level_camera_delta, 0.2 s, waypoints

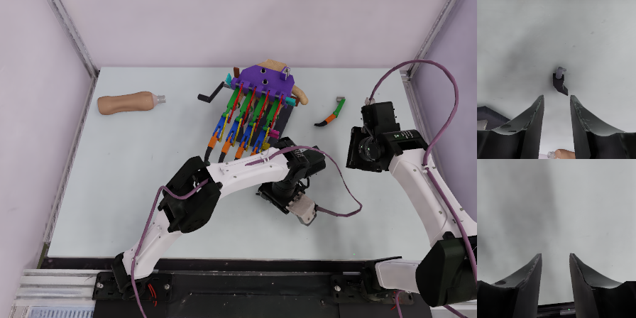R 299 804 456, 6 86 50, 99 3 -17, 30. L 74 917 427, -3 100 4, -67 1 -74, 28. Camera 958, -1 86 51, 100 1 0

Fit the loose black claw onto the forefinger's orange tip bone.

R500499500501501500499 L499505499500500500499
